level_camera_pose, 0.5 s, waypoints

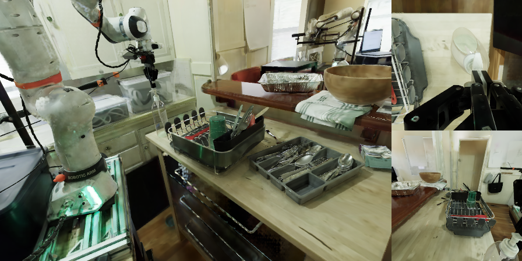R -249 202 1020, 0 100 0, -63 0 78, 4. Camera 496, -5 43 90, 99 11 0
R438551505500600500437500578004

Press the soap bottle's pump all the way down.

R438558506500600500437500578004
